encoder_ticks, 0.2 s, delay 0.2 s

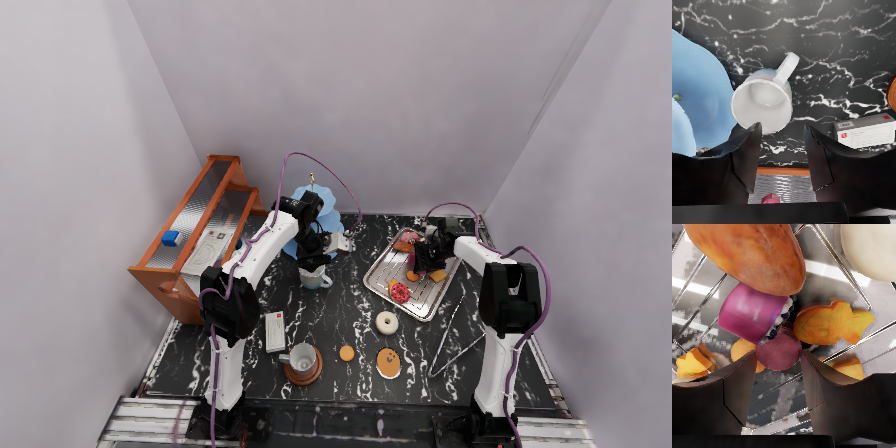R joints 2 126 94 -36 -15 -7, 474 -254 23, 36 27 -89, 23 -95 -19, 43. L joints -22 119 117 -77 19 68, 390 124 159, 5 -37 -93, -100 2 -5, 45. Camera -77 50 847, 68 1 -74, 4 -100 2
2065,3483,3122,1641,1873,1972,43,1802,3401,3379,1170,2265,2822,45

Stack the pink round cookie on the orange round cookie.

2066,3494,3118,1642,1882,1970,0,1809,3413,3336,1171,2255,2840,45
